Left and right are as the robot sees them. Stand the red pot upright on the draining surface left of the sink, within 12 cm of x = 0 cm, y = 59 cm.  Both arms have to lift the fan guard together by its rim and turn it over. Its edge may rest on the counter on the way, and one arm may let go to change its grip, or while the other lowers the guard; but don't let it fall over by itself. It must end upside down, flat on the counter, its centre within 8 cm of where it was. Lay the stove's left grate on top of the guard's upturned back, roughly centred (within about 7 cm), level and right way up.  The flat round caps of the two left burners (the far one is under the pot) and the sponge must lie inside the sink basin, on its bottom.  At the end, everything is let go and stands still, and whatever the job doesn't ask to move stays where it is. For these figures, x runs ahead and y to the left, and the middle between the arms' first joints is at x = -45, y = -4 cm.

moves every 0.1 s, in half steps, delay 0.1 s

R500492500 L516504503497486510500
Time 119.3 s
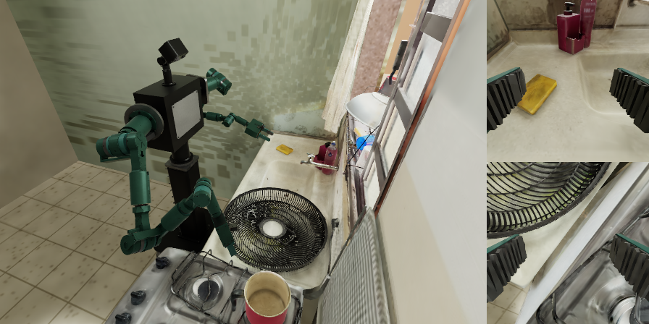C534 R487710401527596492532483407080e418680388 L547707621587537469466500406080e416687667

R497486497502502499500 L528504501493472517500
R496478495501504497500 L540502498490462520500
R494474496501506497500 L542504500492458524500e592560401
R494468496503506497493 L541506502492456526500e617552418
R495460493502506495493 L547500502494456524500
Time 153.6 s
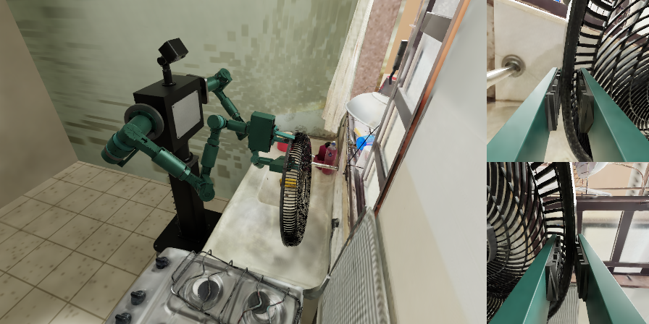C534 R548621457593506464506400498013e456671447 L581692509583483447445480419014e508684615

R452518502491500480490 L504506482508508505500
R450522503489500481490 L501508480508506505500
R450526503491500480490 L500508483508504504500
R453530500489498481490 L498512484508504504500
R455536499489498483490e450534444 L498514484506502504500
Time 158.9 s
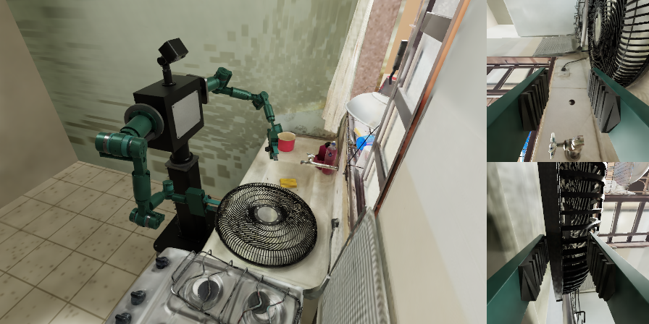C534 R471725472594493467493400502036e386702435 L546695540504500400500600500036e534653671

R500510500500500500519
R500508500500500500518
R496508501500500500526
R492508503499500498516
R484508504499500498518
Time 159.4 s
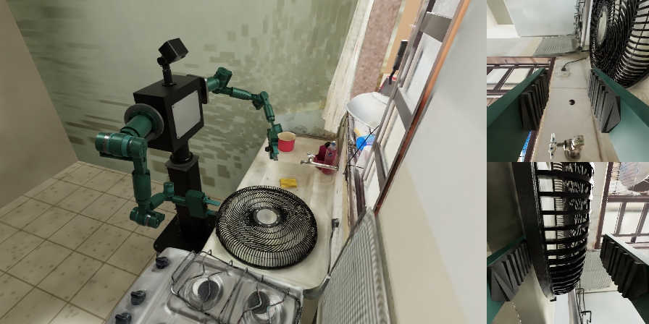C534 R470729472594493467493400502069e385703438 L546695540504500400500600500036e534653671

R479510506500500500511
R469512509499500503505
R466504512
R472502510
R477500508
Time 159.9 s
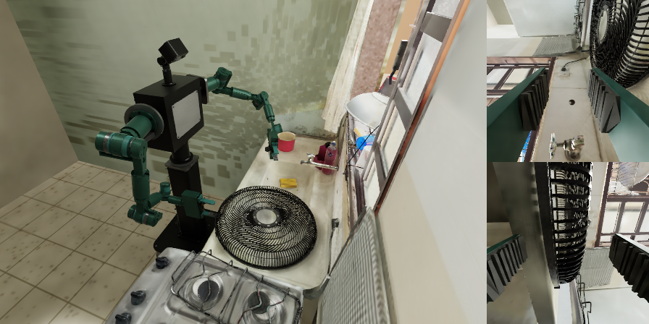C534 R463732474594495466495400502079e382702440 L546695540504500400500600500036e534653671

R489498504
hold
hold
hold
R500474500499500498493
R500450500499500498493
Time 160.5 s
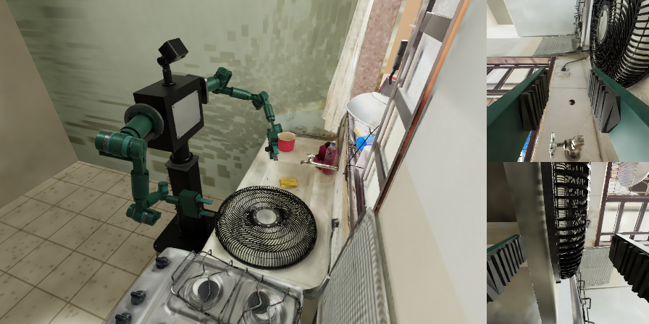C534 R461731475594495466495400501078e380702441 L546695540504500400500600500036e534653671

R498416501501500497481
R497394499500500500483
R505394496501500502479
R514402491503500503485
R538432482505500507488
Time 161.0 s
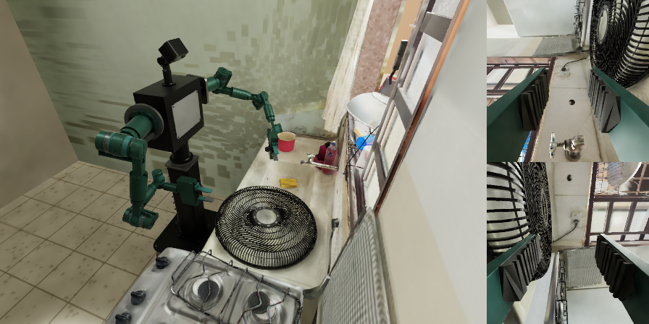C534 R462707475594495466495400501049e380702434 L546695540504500400500600500036e534653671

R560460476506502511493
R585482465508502516500
R608494457510502522500
R617498452510502522500e597494469
R619498453512502521500e609486467
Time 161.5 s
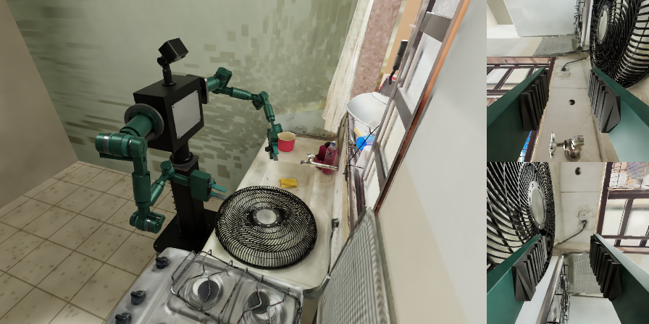C534 R482701467593513465511401494041e391701428 L546695540504500400500600500036e534653671

R617496447511502524500
R612498445512500528500
R601492427515502531500
R592490412517504534500
R564486394517504536500e597422403
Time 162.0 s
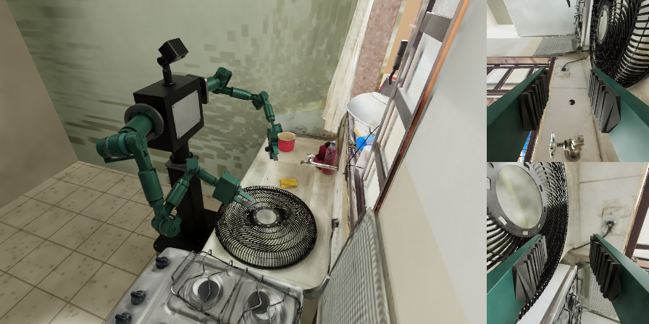C534 R511701451585541467537409482040e417693416 L546695540504500400500600500036e534653671

R542482381519504540500e581406384
R515480371517504541500
R491482376519504540500
R471480372516504539495
R457480375515504537495
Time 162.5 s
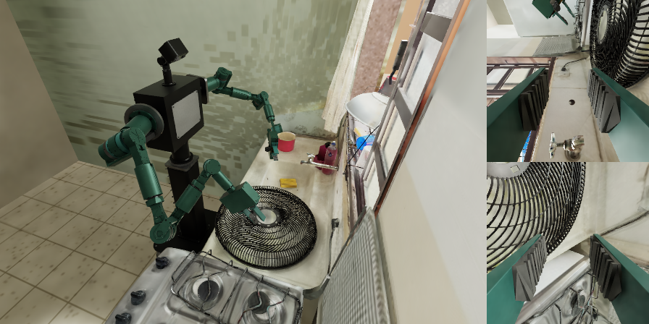C534 R515697417559577477569436465038e431670387 L546695540504500400500600500036e534653671

R453480376515504537500e469406403
R452480377515504537500e466410417
R452480373514504538500
R452480379515504537500
R451480382517504534495
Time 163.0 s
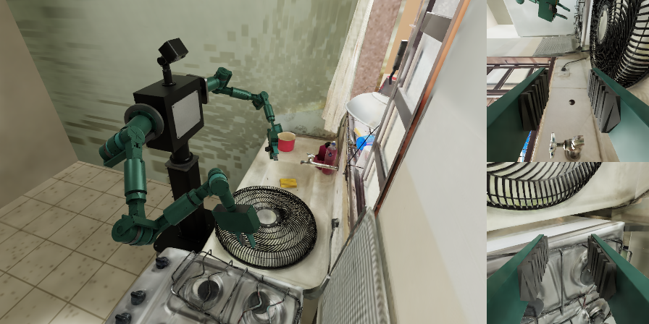C534 R504693388531594487584466457036e425651369 L546695540504500400500600500036e534653671

R451480382517504534495
R460482400513504531500
R468482418511504526500
R478488446509502518500
R487492469506502511500
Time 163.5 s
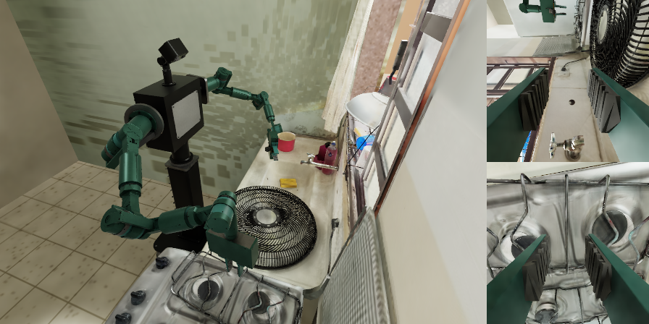C534 R493689361504600498588496453032e426639365 L546695540504500400500600500036e534653671

R493496486
R499498496
hold
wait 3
R497524499
R497548499
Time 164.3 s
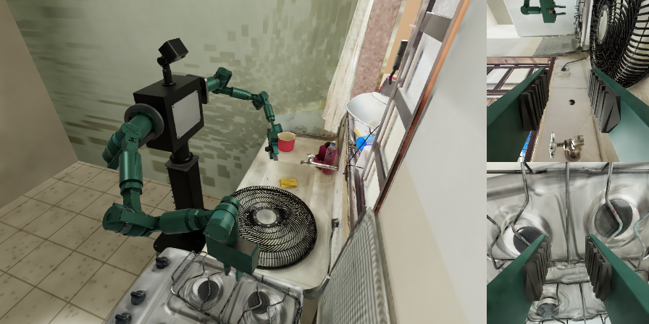C534 R493689358502600500588499453032e427638365 L546695540504500400500600500036e534653671

R496576499
R496594499
R496586501
R498566501
R498546501
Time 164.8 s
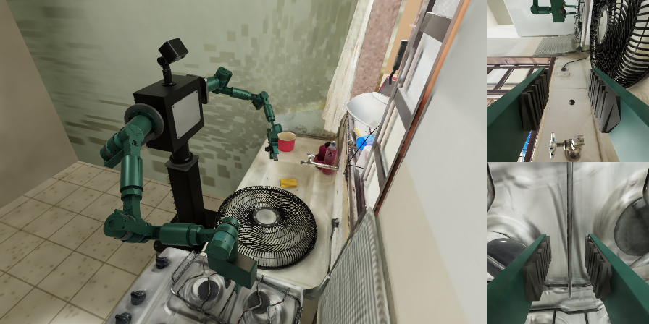C534 R492710358501600500588500453032e424645366 L546695540504500400500600500036e534653671

R498528501
R500514500500498500468
R500504500500498500468
R500500500500500500477
R500500500500500500488
